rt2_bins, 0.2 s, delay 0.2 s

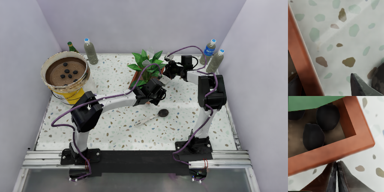R 472 -198 79, 58 65 -48, 75 -66 2, 0. L 287 -121 93, 53 -49 -69, -69 -72 -3, 45. Camera -204 10 951, 50 -6 -86, -8 -100 2

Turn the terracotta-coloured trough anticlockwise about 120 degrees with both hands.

0 134 134 128 128 129 138 255 132 123 128 128 128 138 121
